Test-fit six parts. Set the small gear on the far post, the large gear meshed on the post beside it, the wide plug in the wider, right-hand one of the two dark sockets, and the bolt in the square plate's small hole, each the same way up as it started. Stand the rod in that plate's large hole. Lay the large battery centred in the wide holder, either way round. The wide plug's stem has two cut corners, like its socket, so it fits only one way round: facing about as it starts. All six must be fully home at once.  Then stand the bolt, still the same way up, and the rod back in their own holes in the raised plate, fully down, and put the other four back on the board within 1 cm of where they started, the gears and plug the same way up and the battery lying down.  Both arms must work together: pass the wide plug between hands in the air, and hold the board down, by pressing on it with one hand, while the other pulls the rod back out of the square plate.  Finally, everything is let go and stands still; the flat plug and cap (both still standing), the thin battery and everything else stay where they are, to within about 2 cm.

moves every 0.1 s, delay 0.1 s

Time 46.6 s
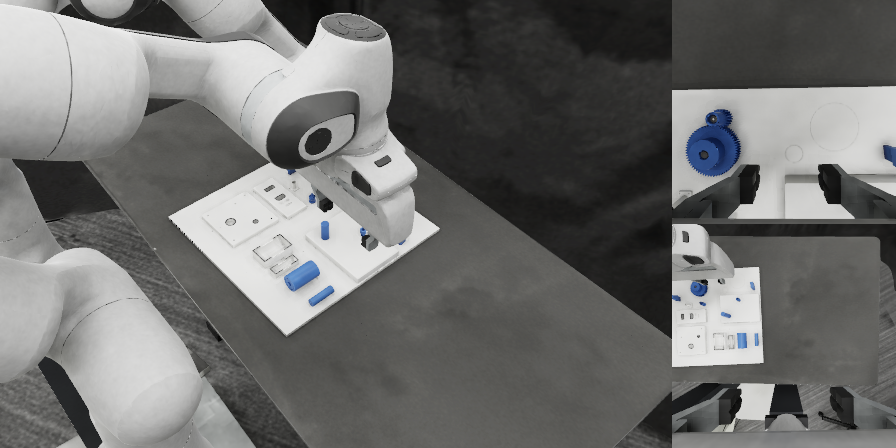C546 R503660402499600501564501423078e415575328 L513722487500600499566500425048e420601468

L538498455
L532499464
L526500471
L516503484
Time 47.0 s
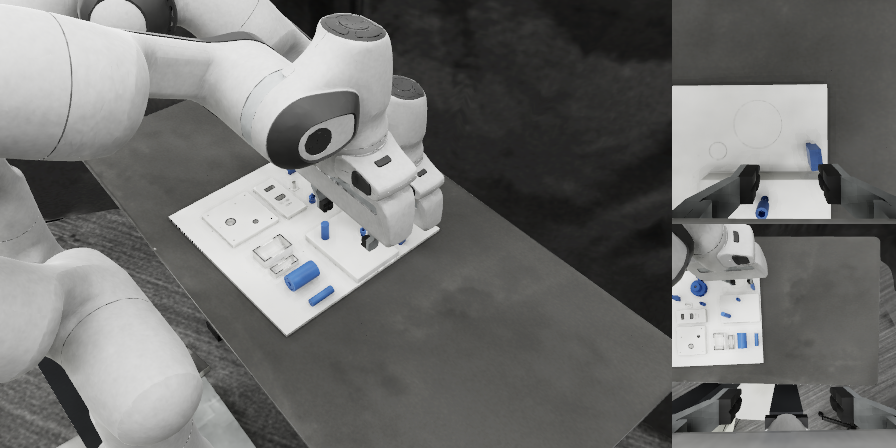C546 R503660402499600501564501423078e415575328 L527722469500600499567499426048e427607461

L509507490
L503506497
hold
L501496500
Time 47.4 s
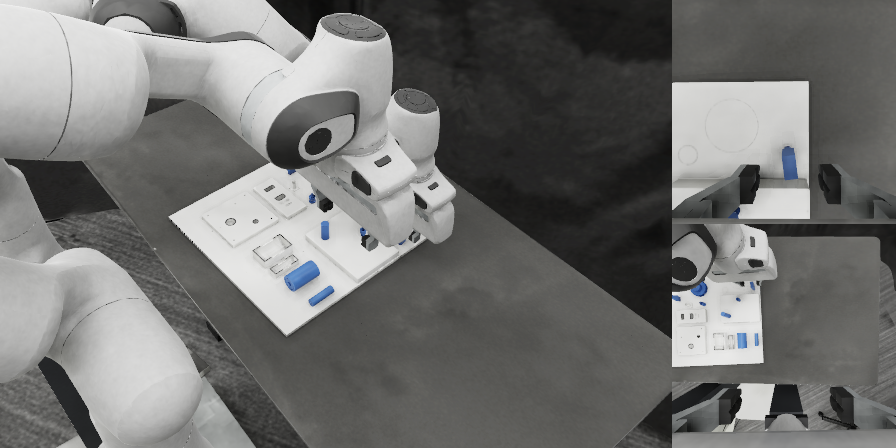C546 R503660402499600501564501423078e415575328 L531725465500600499567500426048e430612459

L500496500
L499498500
hold
hold
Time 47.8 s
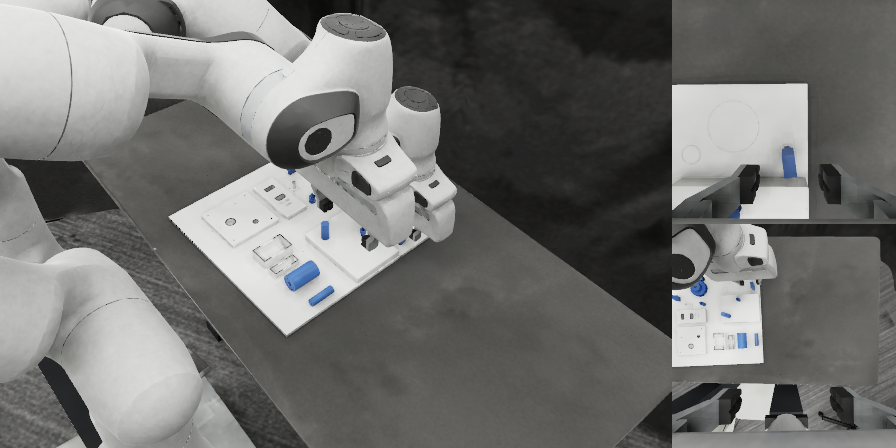C546 R503660402499600501564501423078e415575328 L531724465500600499567500426048e430611459

L500506499500494500484
L500512499500489500484
L501515499500493500495
L502513499500498499510
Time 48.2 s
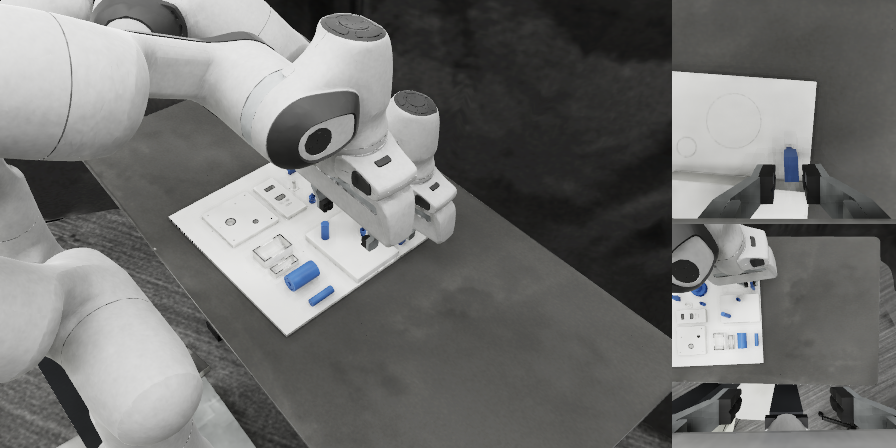C546 R503660402499600501564501423078e415575328 L531727465499600499573500432027e431612459

L503505501
L502501501
hold
hold
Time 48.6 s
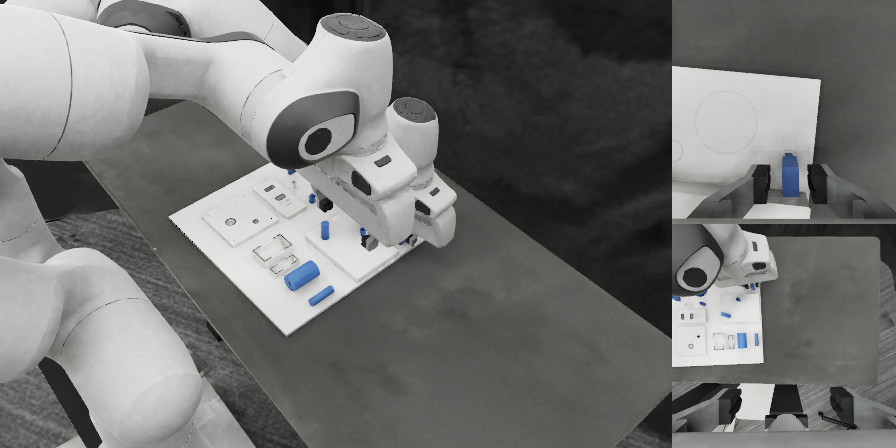C546 R503660402499600501564501423078e415575328 L531729465500600500574500433030e432614459

hold
L500500500500500500470
L500500500500500500470
L499490501500500500485
L497481501500501500489
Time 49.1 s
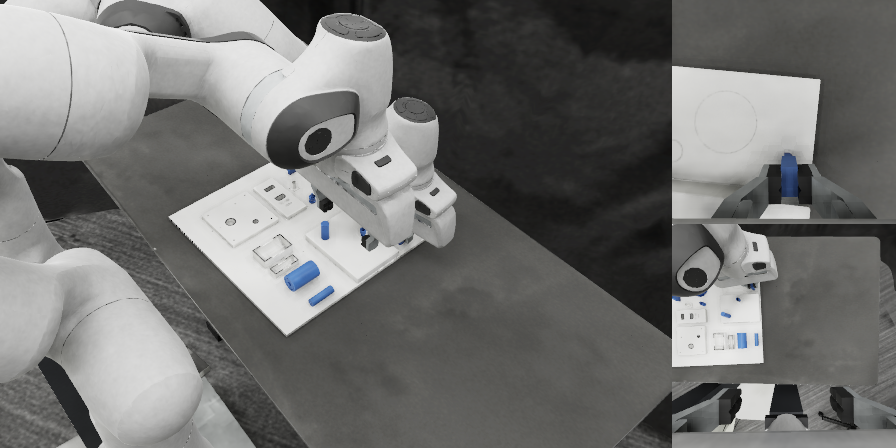C546 R503660402499600501564501423078e415575328 L531729465500600500574500433011e431613459

L482474509500501500490
L467475515500501501490
L451487523500502500490
L446496525499503499490
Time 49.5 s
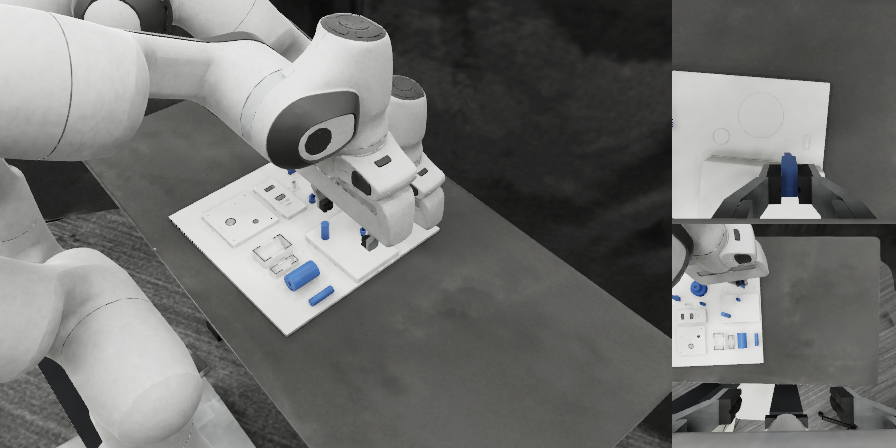C546 R503660402499600501564501423078e415575328 L523720470499600500573501432011e425604460

L442502525499503499490
L441501527500503499490
L442498527500504499490
L442499526500504500490
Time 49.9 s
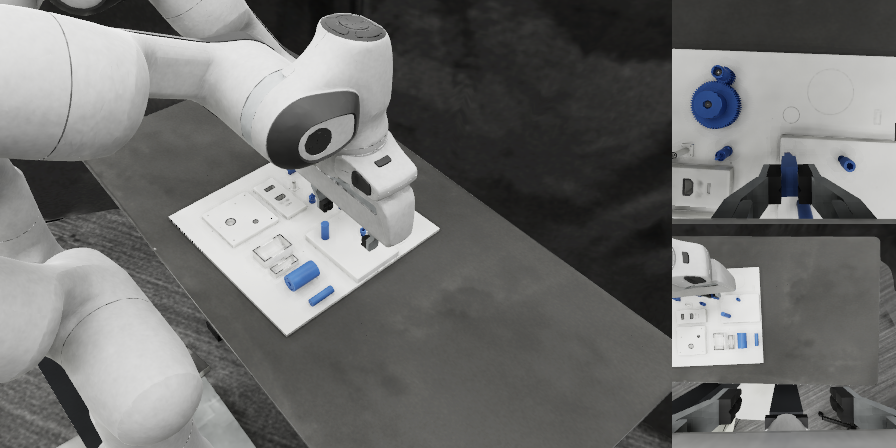C546 R503660402499600501564501423078e415575328 L499720481499600500570500429011e414592464

L445500525
L448499523500503499490
L459504518
L467511514
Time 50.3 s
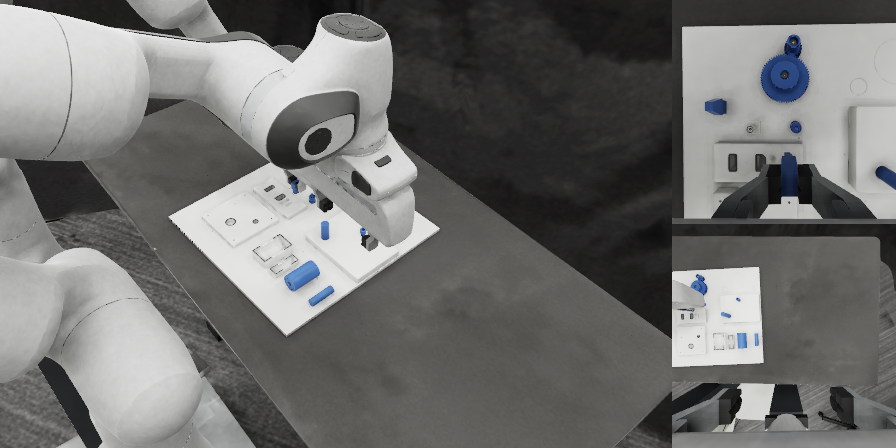C546 R503660402499600501564501423078e415575328 L477720492499600500567500426011e404585467

L485517506
L495517501
L501510499
L500503500
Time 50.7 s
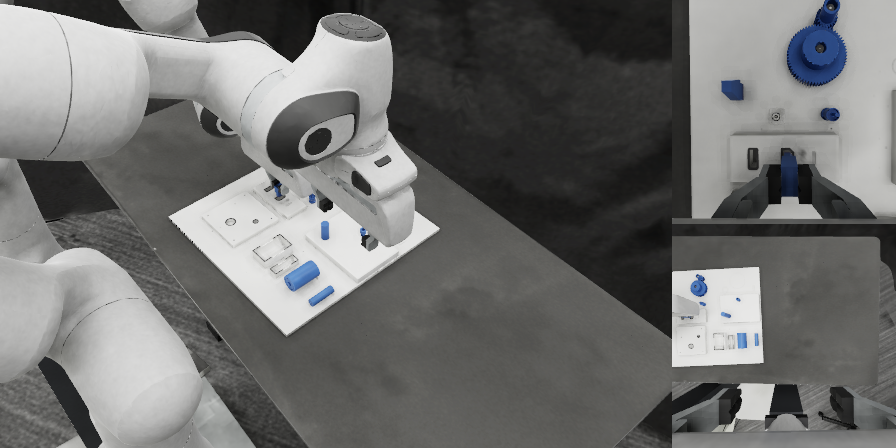C546 R503660402499600501564501423078e415575328 L471726494500600499567500426011e404586469

hold
hold
hold
hold
hold
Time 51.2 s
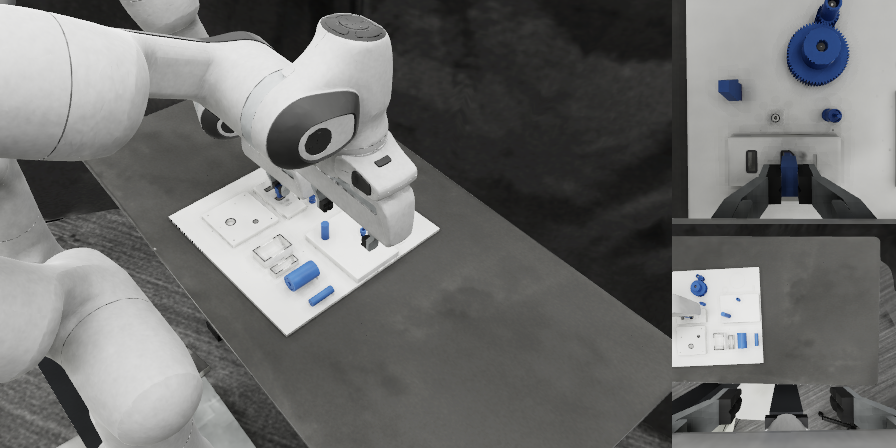C546 R503660402499600501564501423078e415575328 L471726495500600500567500426011e405586470

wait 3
L500502500
L500503500
L500505500
L501505500
L501506501
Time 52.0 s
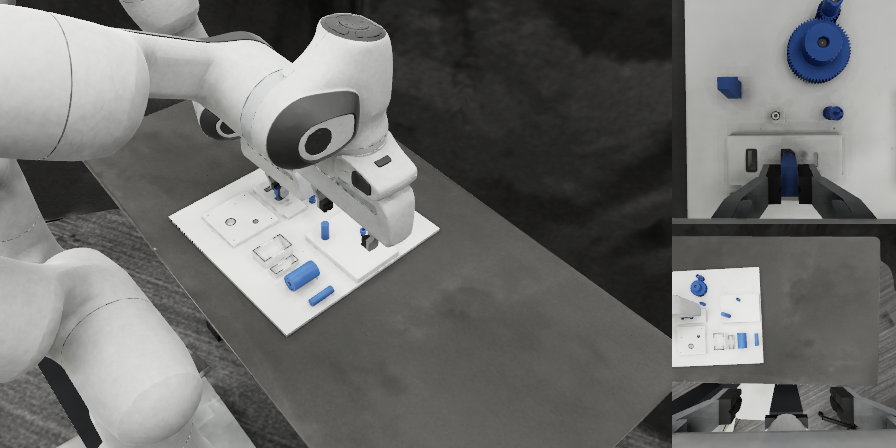C546 R503660402499600501564501423078e415575328 L471727494500600500567500426011e405586470

L501507501
L501508501
L501507500
L501506500
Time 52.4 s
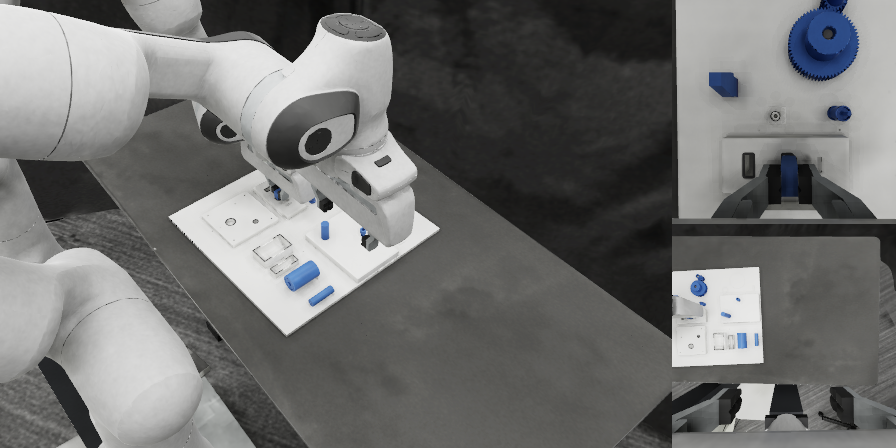C546 R503660402499600501564501423078e415575328 L471729494500600500567500426011e406588471

L501503500
L501503501
L501502500
L501502500
L501502500
L501502500
L501502500
L501502500
L501502500
L501502500
L501501500500500500521
L501500500500500500521
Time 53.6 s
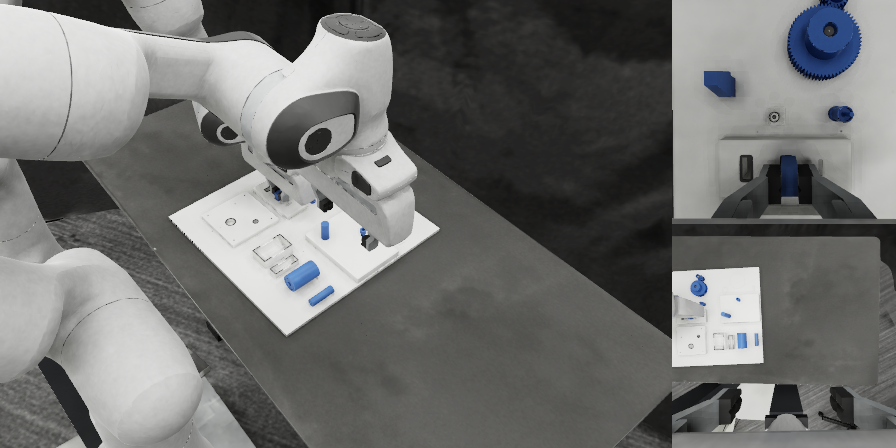C546 R503660402499600501564501423078e415575328 L471730494500600500567500426012e407588471

L501491500500500500520
L500481501
L508468494
L515463487
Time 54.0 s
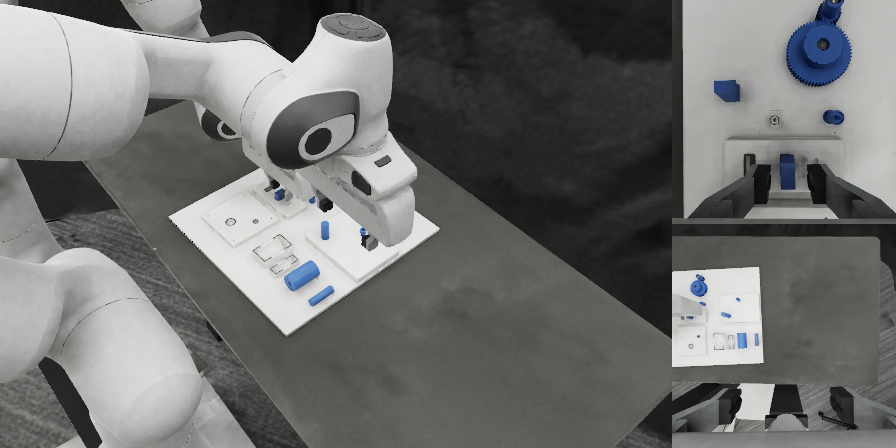C546 R503660402499600501564501423078e415575328 L472726495500600500567500426030e405587469

L531476476
L539491472
L548503467
L550502467
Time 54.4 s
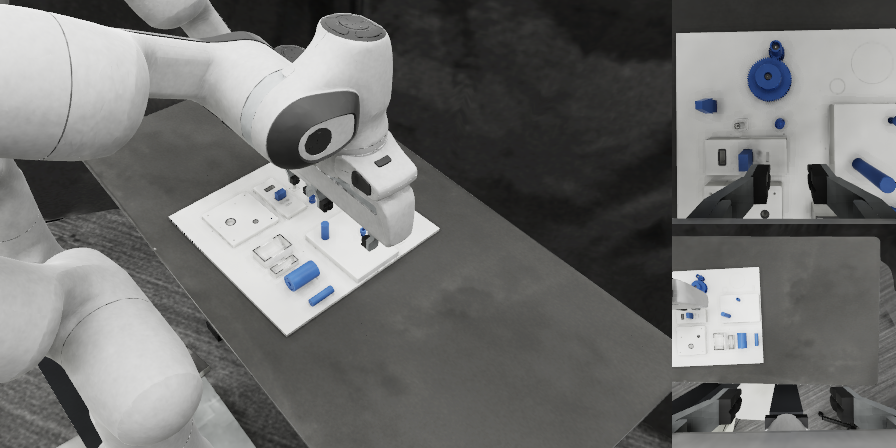C546 R503660402499600501564501423078e415575328 L485718485501600500567500425030e405585464

L550497469
L548497470
L540504475
L533509479
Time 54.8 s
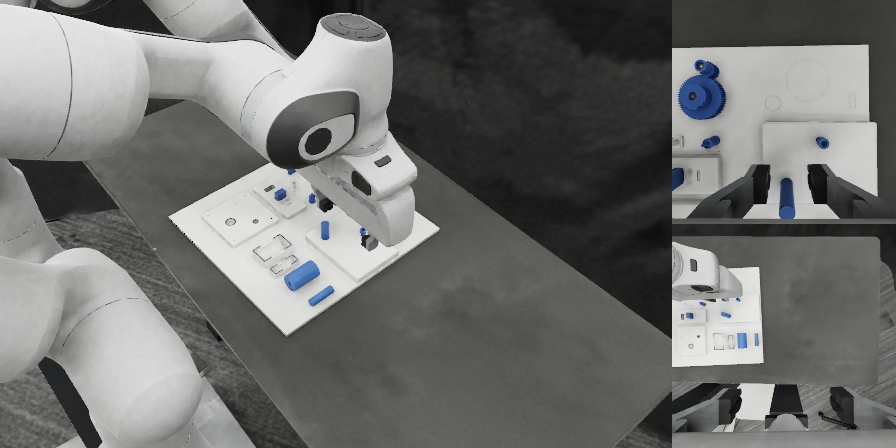C546 R503660402499600501564501423078e415575328 L505718471500600500567500426030e415592461

L518518489
L509524497
L501523502
L502516501
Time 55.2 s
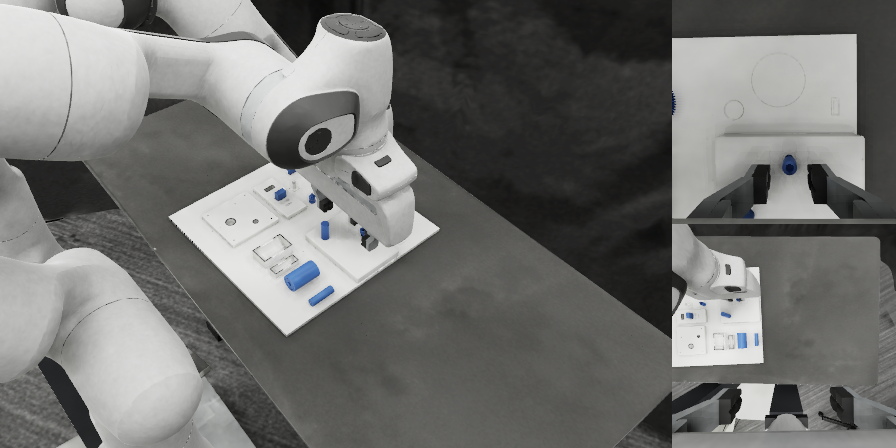C546 R503660402499600501564501423078e415575328 L512727467500600500567500426030e422600460

L501503500
L500500500
hold
L499499500
hold
L500499500500500500470
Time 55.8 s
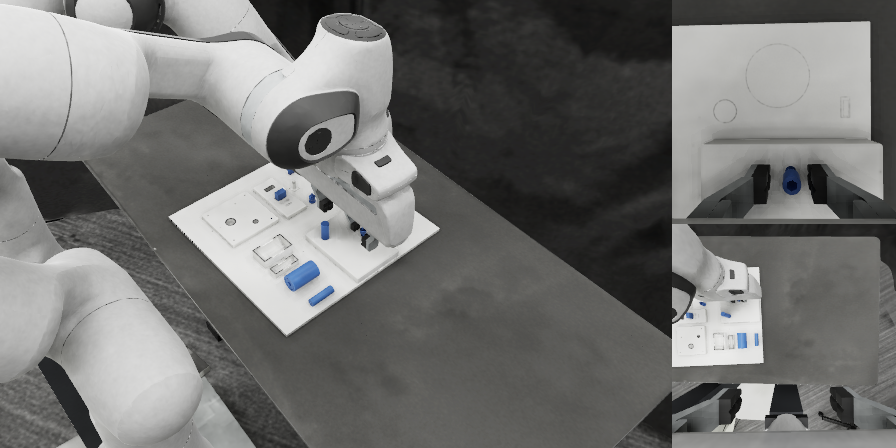C546 R503660402499600501564501423078e415575328 L512729467500600500567500426030e424602460

L500498499500500500470
L499492500500500500484
L499485500500500500489
L498473500500500500489
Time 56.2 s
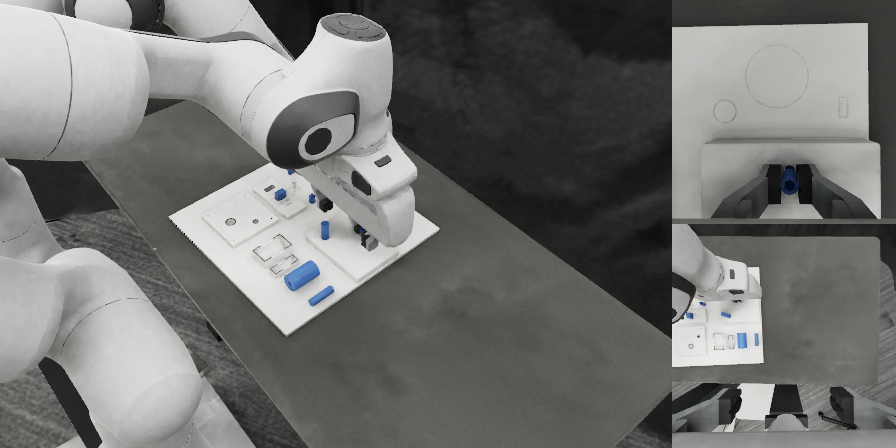C546 R503660402499600501564501423078e415575328 L512728467500600500567500426012e423601460

L498466500500500500489
L476468503
L454473508
L435486512
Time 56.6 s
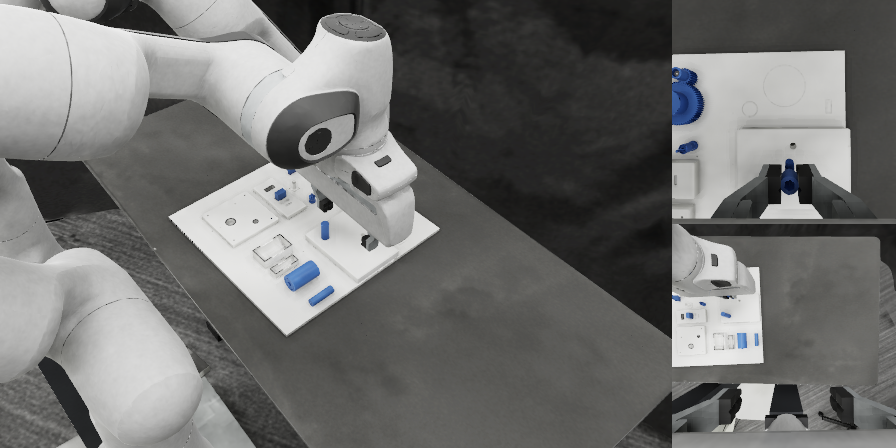C546 R503660402499600501564501423078e415575328 L507717468500600501567501426012e416593459

L434494513
L434501510
L435500510
L440498511
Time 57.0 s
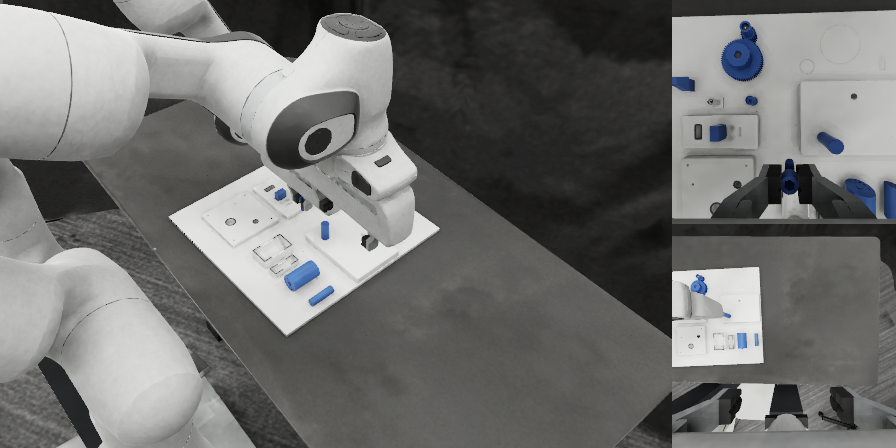C546 R503660402499600501564501423078e415575328 L480715473500600500567501426012e402581459

L447499510
L464515506
L477529504
L492531502
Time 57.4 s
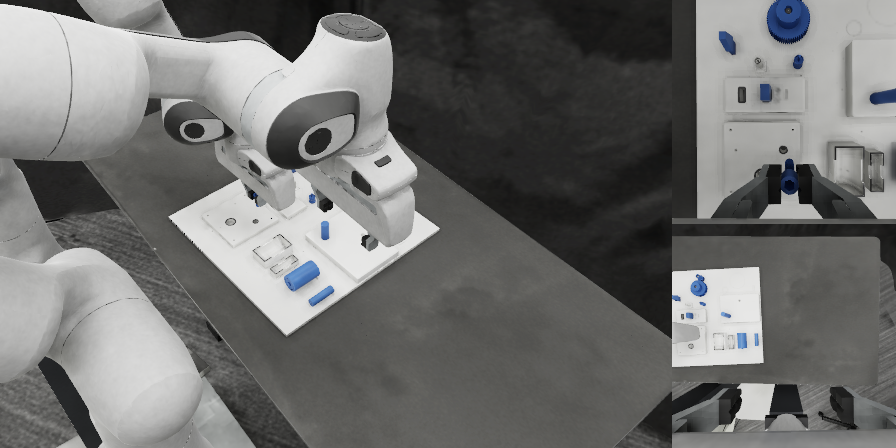C546 R503660402499600501564501423078e415575328 L461718477500600500567500426012e394577458

L500523501
L503506500
hold
L499498501
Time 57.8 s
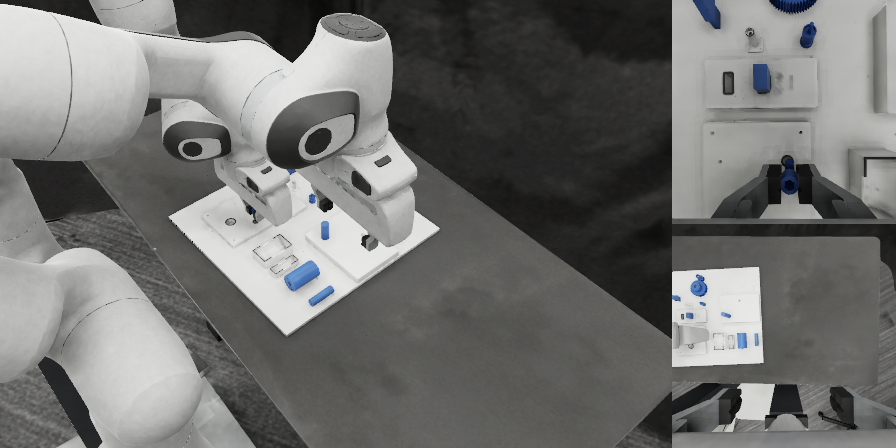C546 R503660402499600501564501423078e415575328 L460726477500600500567500426012e401581462

L499498501
hold
hold
hold
hold
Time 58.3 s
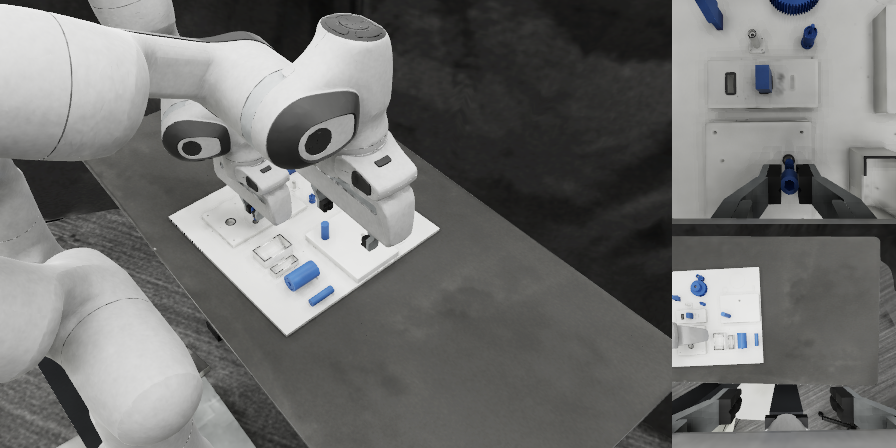C546 R503660402499600501564501423078e415575328 L460726477500600500567500426012e401581461

hold
L500502499
L500504499
L500505499
L501505500
L502506500
L502508500
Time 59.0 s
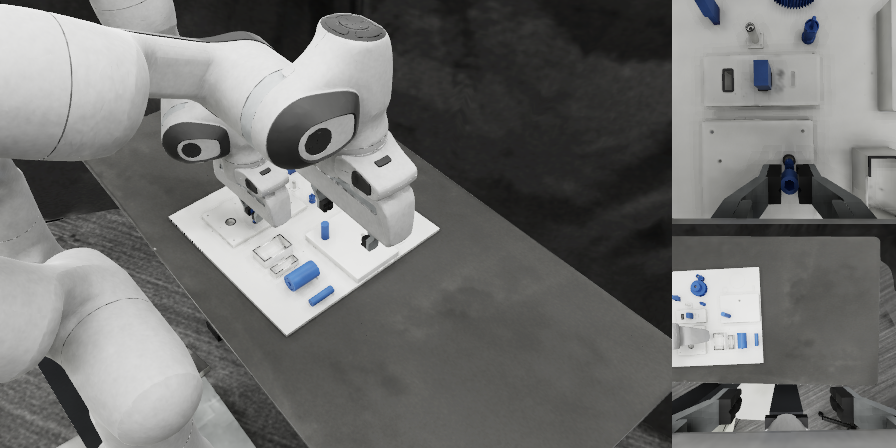C546 R503660402499600501564501423078e415575328 L459727477500600500567500425012e401582462

L501508500
L501506500
L501504500
L501503500
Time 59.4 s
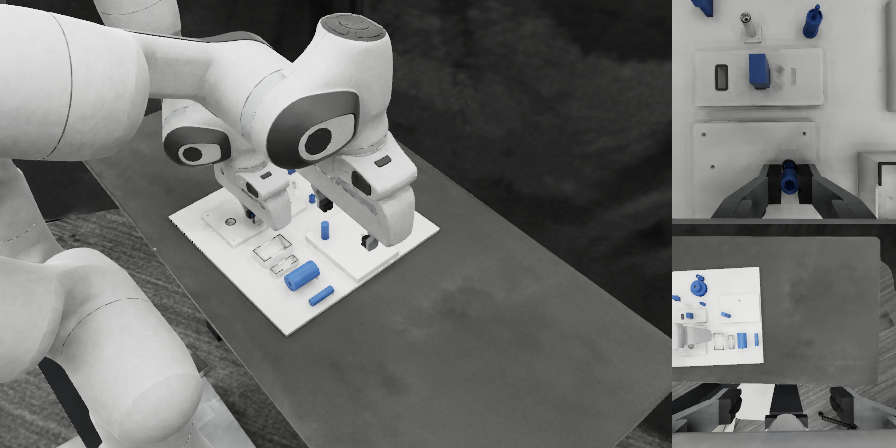C546 R503660402499600501564501423078e415575328 L459729477500600500567500425012e403583462

L501503500
L501502501
hold
hold
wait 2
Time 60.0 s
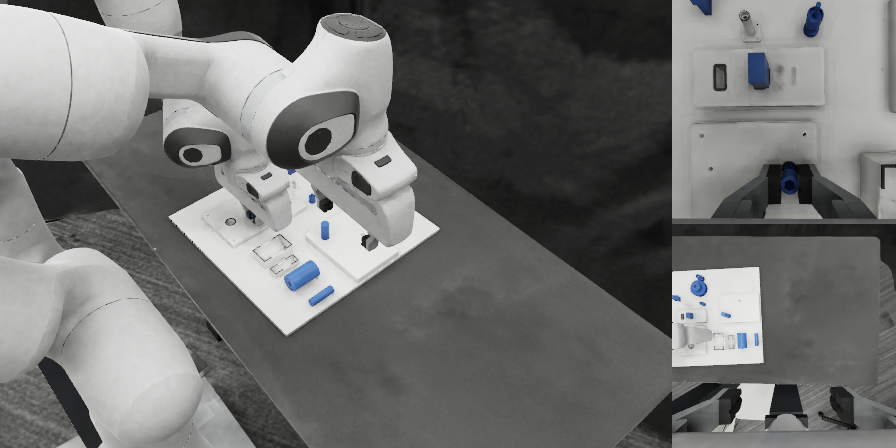C546 R503660402499600501564501423078e415575328 L459730477500600500567500425012e404583463

hold
hold
L500500500500500500540
L500499500500500500540
L500488500500499500540
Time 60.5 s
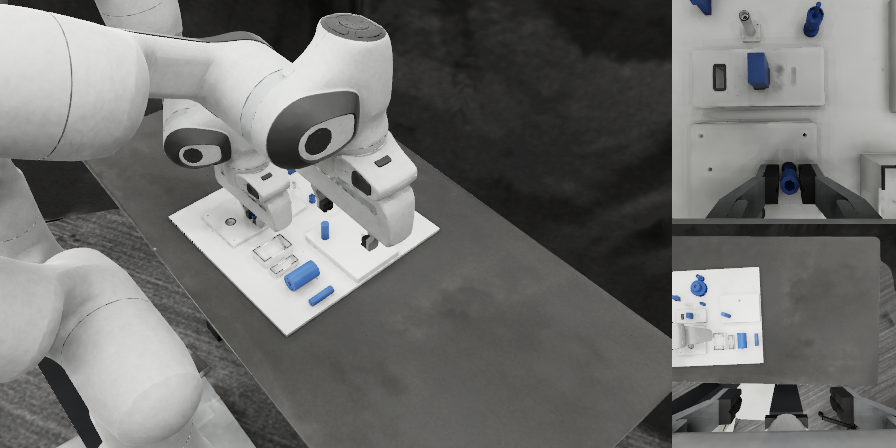C546 R503660402499600501564501423078e415575328 L460730477500600500567500426026e403583462

L500478499500498500540
L505470489500486500523
L510472479499475501512
L519485465499465501500
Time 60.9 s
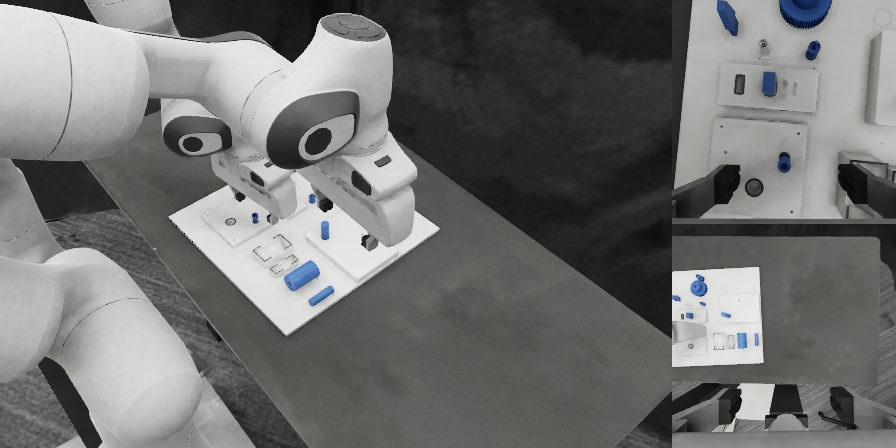C546 R503660402499600501564501423078e415575328 L462722475501600501577500436080e399579459

L522495463499458501500
L523501464500455500500
L522501465499455501500
L522499466499455501500
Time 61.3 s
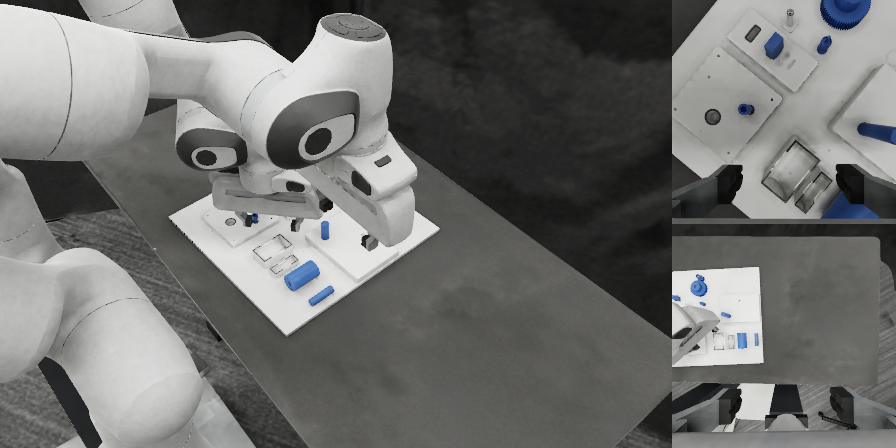C546 R503660402499600501564501423078e415575328 L471720460501600500600499494076e401579450

L523498465499456501500
L523500465500461501500
L522500465500466501500
L516504476500478500500
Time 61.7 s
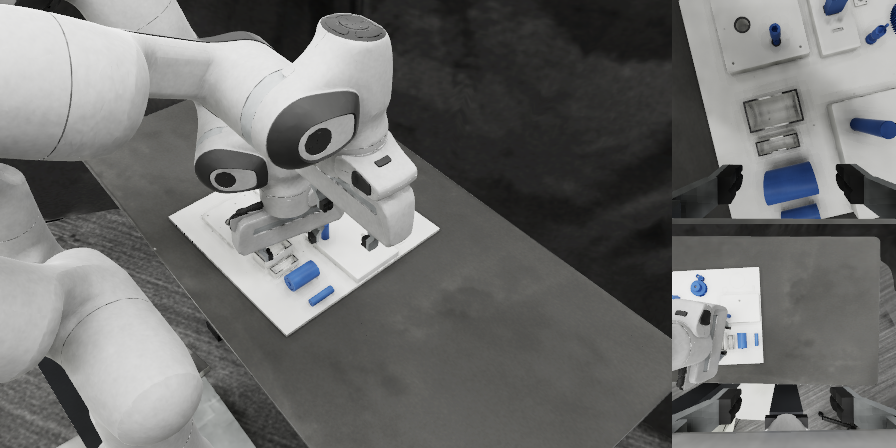C546 R503660402499600501564501423078e415575328 L481720446501600500585499553076e405582442

L509508485499489500500
L502507497499495501500
L501502499
L500497498
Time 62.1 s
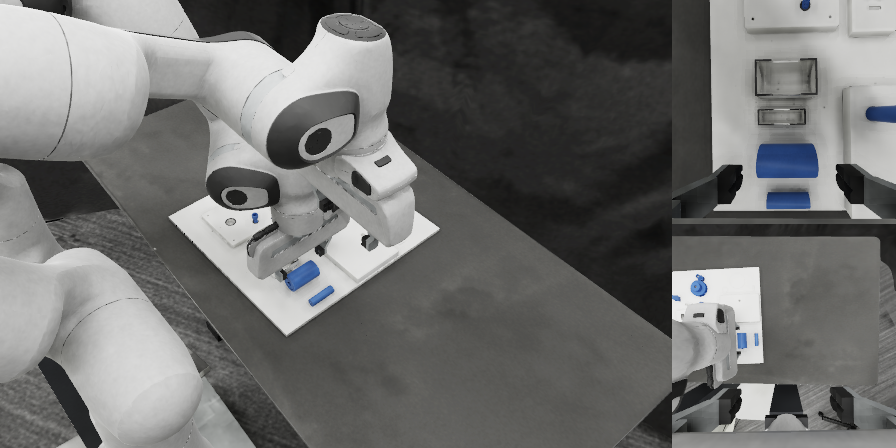C546 R503660402499600501564501423078e415575328 L485723441501600500575500566076e409585438

L498498498
L498498499
L498498499
L498498499
hold
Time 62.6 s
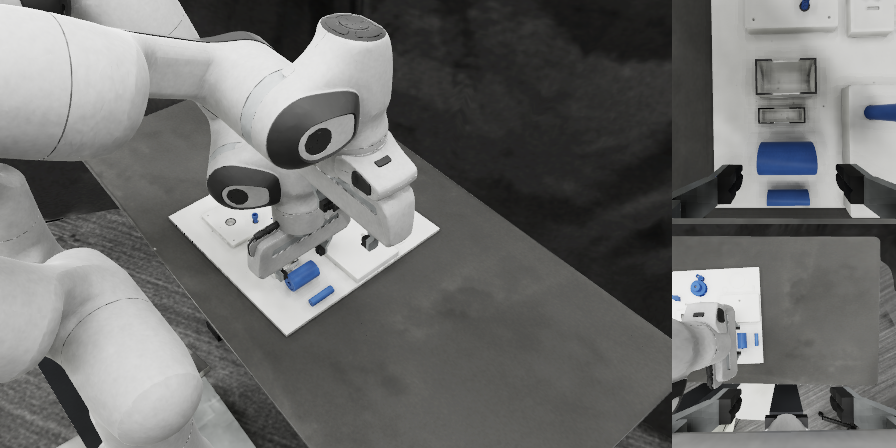C546 R503660402499600501564501423078e415575328 L485722440500600500575500566076e409585438

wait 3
L501505500
L501511499
L501515500
L501514500
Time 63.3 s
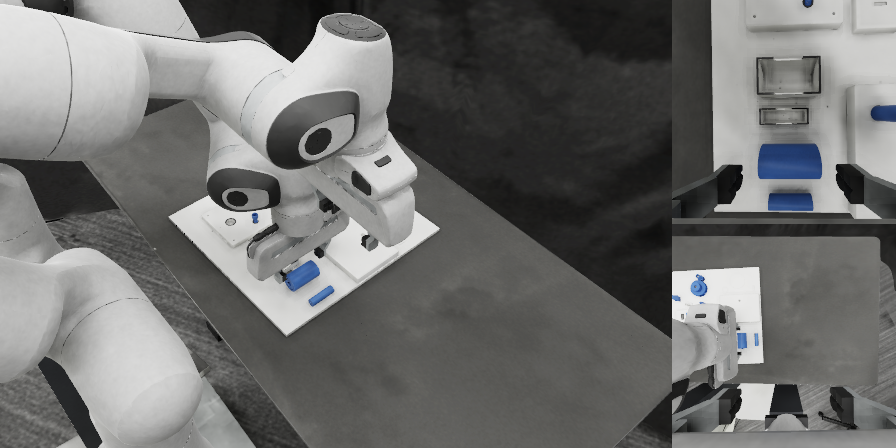C546 R503660402499600501564501423078e415575328 L484724440500600499575501566076e410586438

L501506500
hold
hold
hold
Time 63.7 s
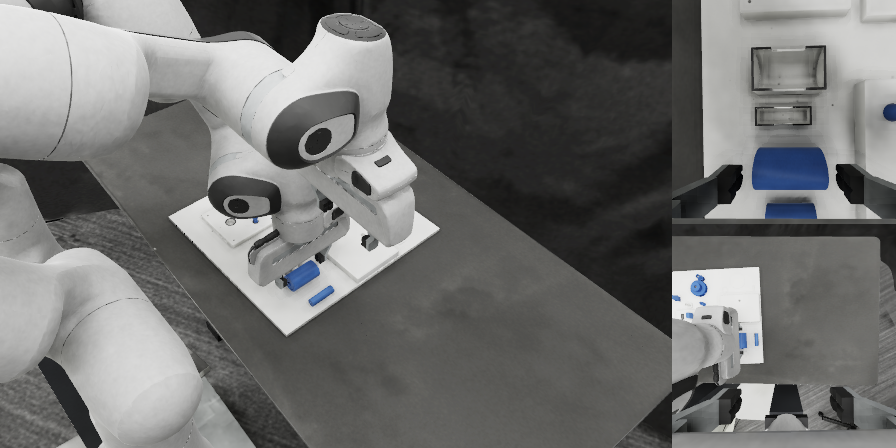C546 R503660402499600501564501423078e415575328 L484727440500600499575500566076e412587438

hold
L500500500500500500476
L501500500500500500476
L500492501500500500488
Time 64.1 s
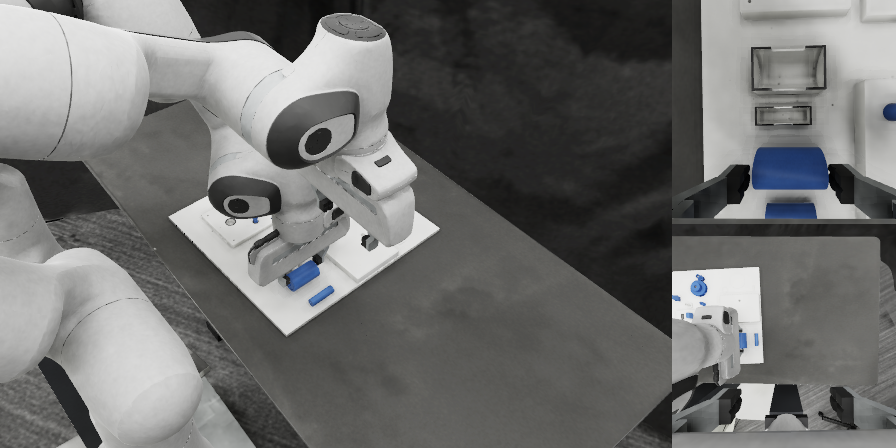C546 R503660402499600501564501423078e415575328 L484727440500600499575500566061e411587438

L498485503500500500495
L490478512500500500495
L481478521500500500495
L474489530501500500505
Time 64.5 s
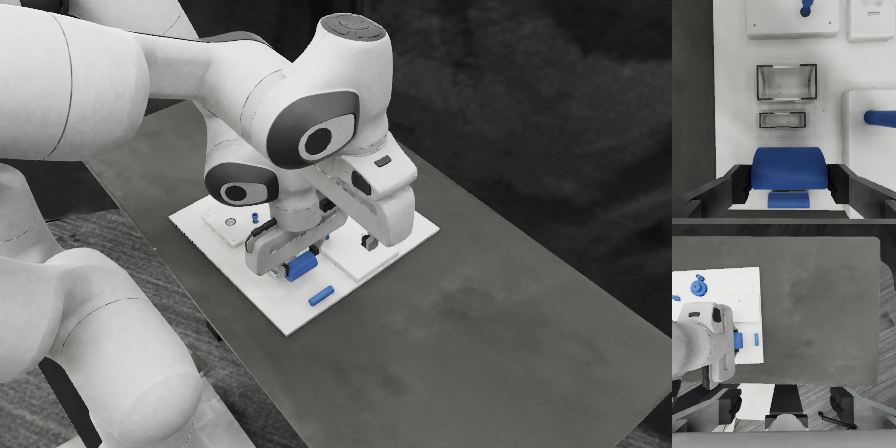C546 R503660402499600501564501423078e415575328 L482721443500600499575501567058e407584440

L473496533
L477501527
L482500521
L491503510
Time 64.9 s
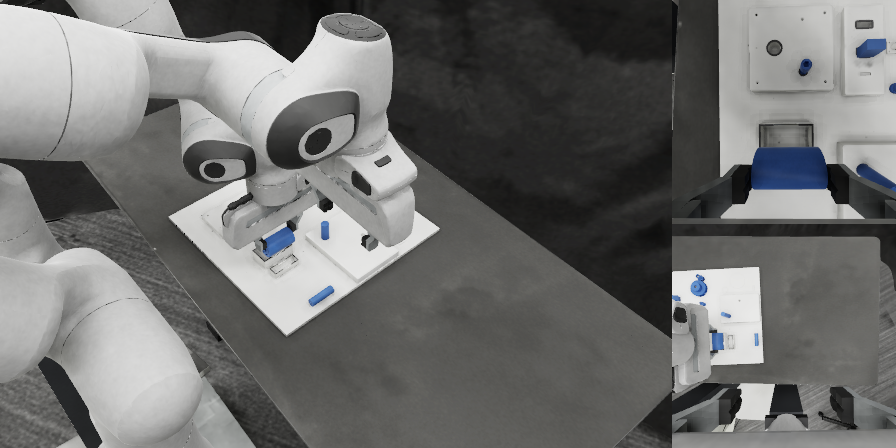C546 R503660402499600501564501423078e415575328 L472719455500600499575500567058e402580444

L496507505
L500507500
L501503500
hold
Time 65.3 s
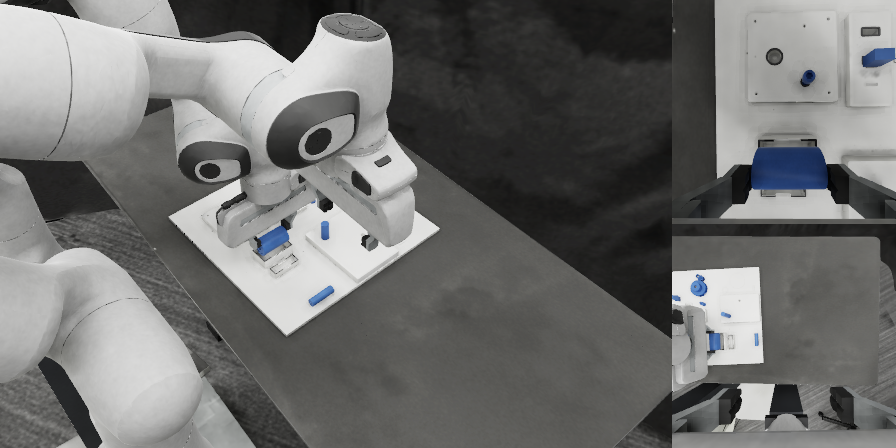C546 R503660402499600501564501423078e415575328 L470721457500600500575500566058e402580445

hold
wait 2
L499502500
L499505500
L500508500
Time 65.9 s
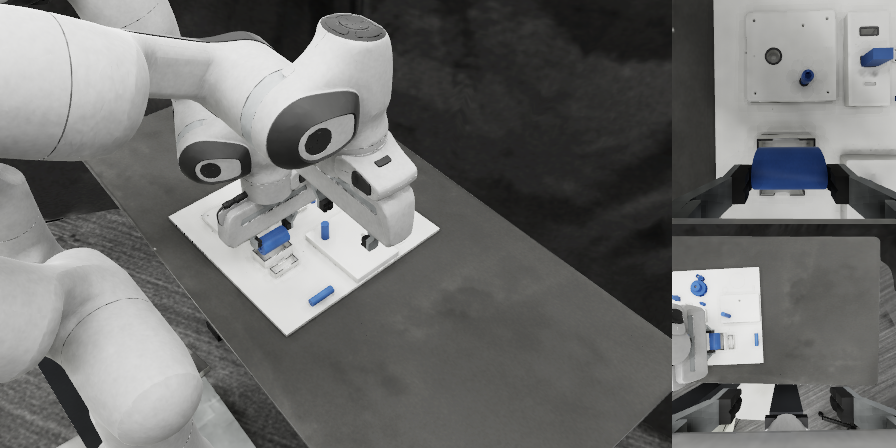C546 R503660402499600501564501423078e415575328 L470721457500600499575500566058e402580445

L501509500
L502509500
L501506500
L501505501
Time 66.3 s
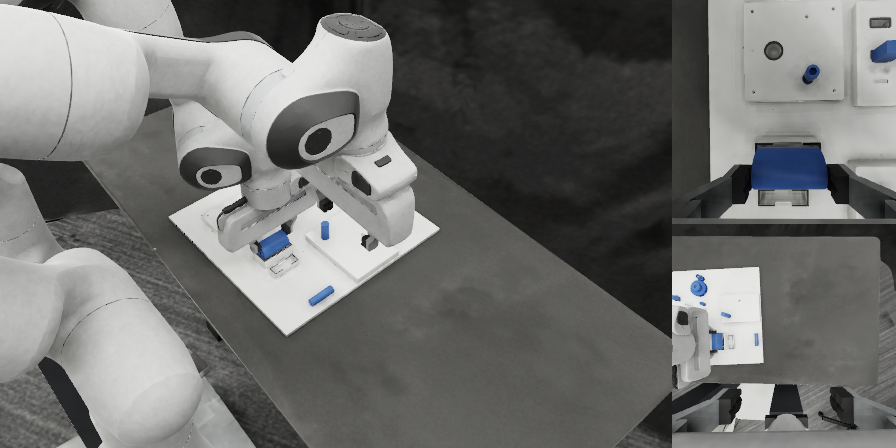C546 R503660402499600501564501423078e415575328 L470724457500600499575500566058e405581445

L501504501
L501505501
L502506500
L501506500
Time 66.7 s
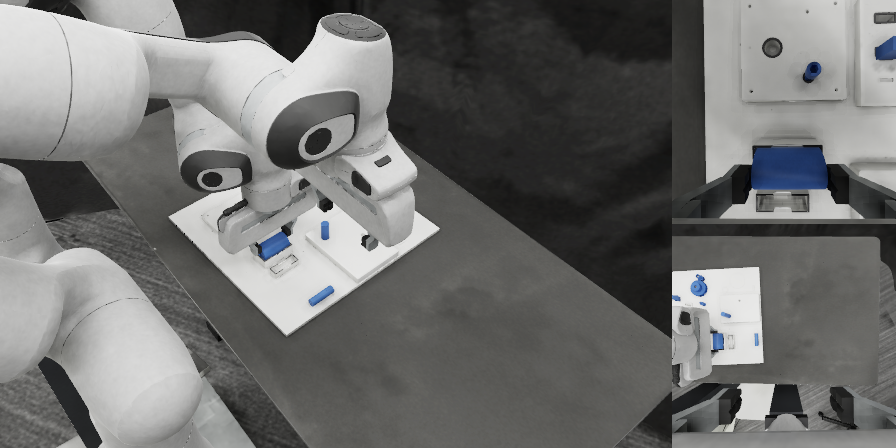C546 R503660402499600501564501423078e415575328 L470726457500600499575500566058e406582445

L502505500
L501503500
L501502500
L501502500
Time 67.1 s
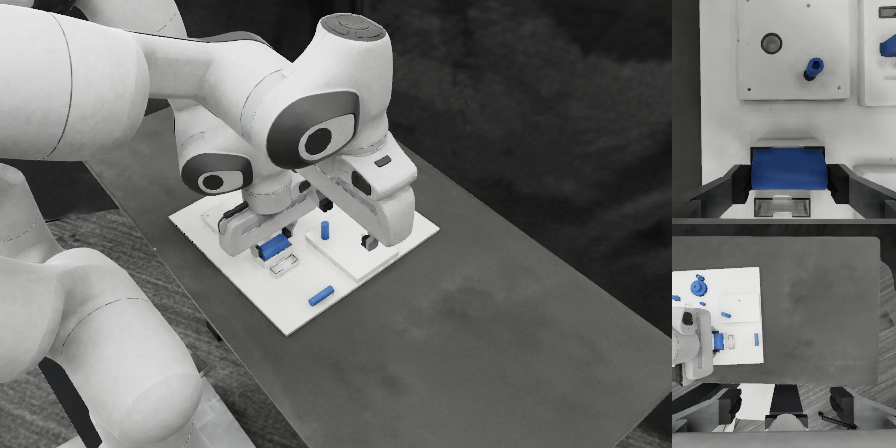C546 R503660402499600501564501423078e415575328 L470727457500600499575500566058e407583445

L501502500
L501502500
hold
L500500500
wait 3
L500500500500500500516
L500500500500500500516
L500491500500503500513
L501482500500506500500
L507474503500521500500
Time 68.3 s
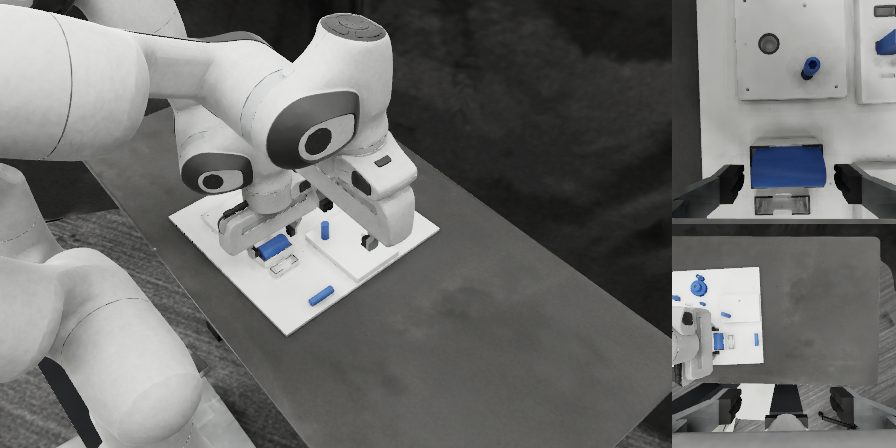C546 R503660402499600501564501423078e415575328 L471725457501600499577500564073e406582445

L513473507500536501500
L520485510500541501500
L523494510500541501500
L523501507500540500500
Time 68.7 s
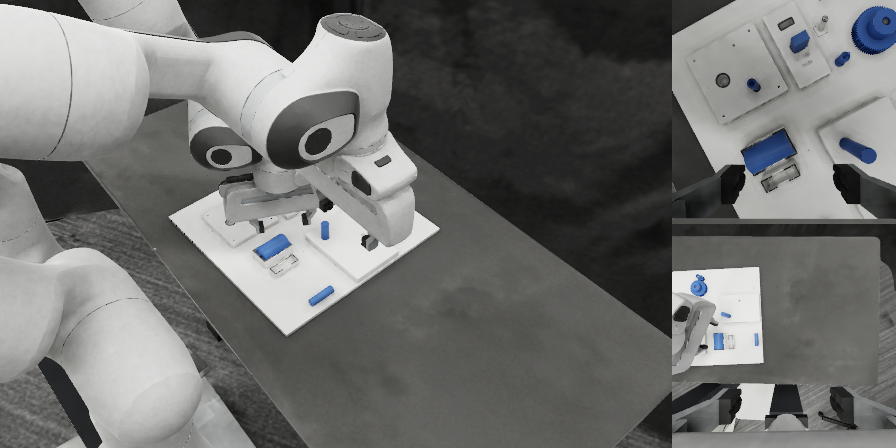C546 R503660402499600501564501423078e415575328 L477717459500600499599500517072e401580448

L522501507500540500500
L523499509500541500500
L524499510501541501500
L525501510501536501500
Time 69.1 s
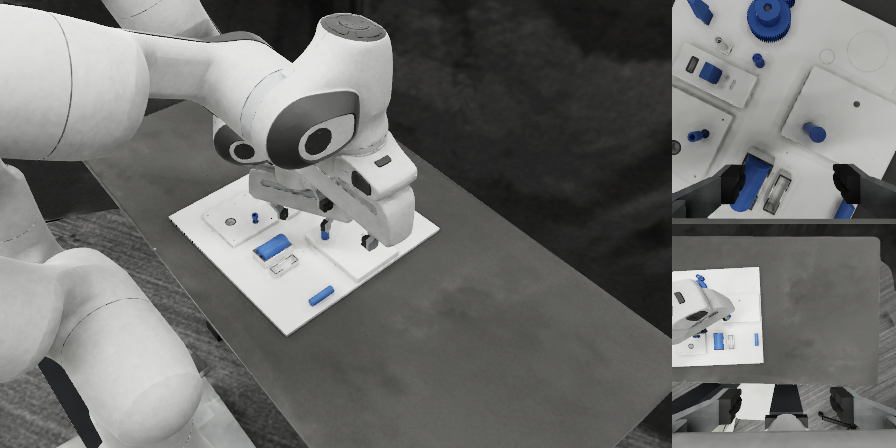C546 R503660402499600501564501423078e415575328 L486717462501600499590499456072e406583452

L525502509500532501500
L515509506500519500500
L506516504500508500500
L499520500500503500500
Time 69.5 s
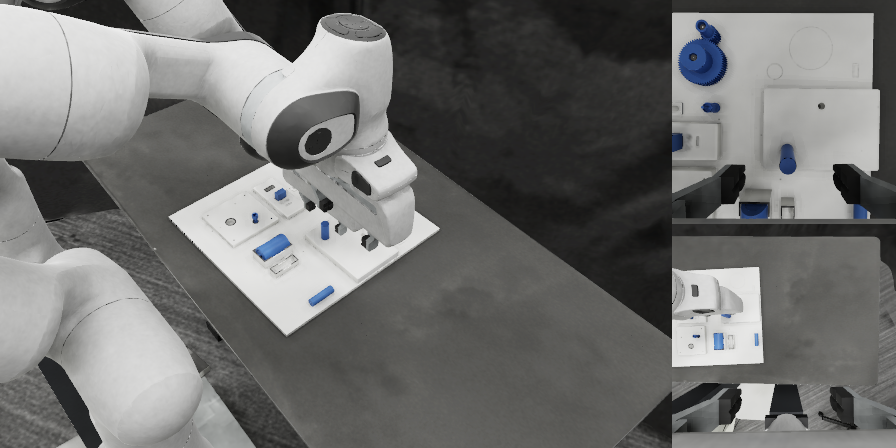C546 R503660402499600501564501423078e415575328 L494719465500600500568500426072e411588457

L500518500
L501513502
L501510502
L501506501
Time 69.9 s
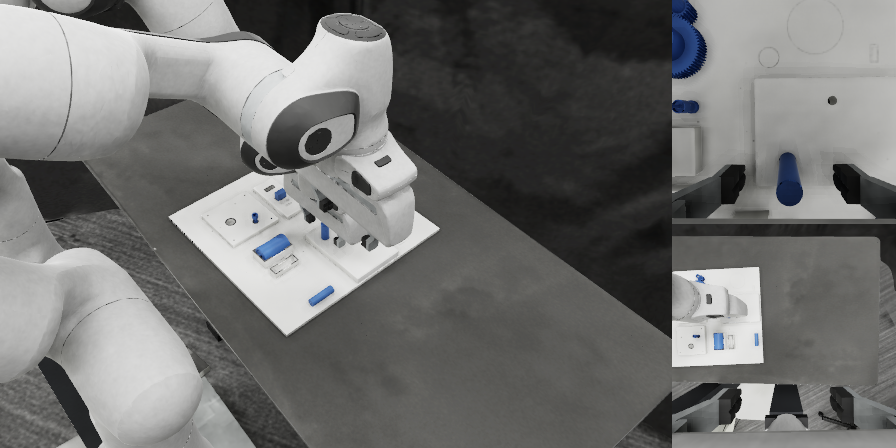C546 R503660402499600501564501423078e415575328 L494727465500600499566499425072e415591458

L501503501
hold
hold
hold
hold
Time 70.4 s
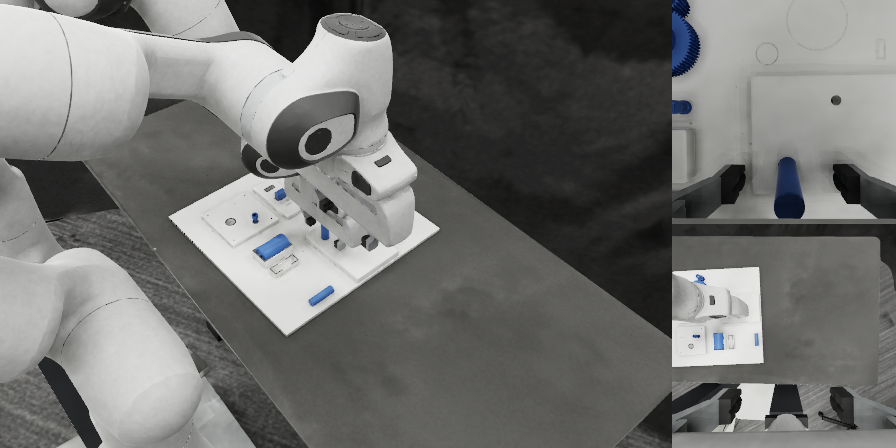C546 R503660402499600501564501423078e415575328 L494728465500600499566499425072e416592458

hold
hold
hold
R500500500500500500460 L499500501500500500460
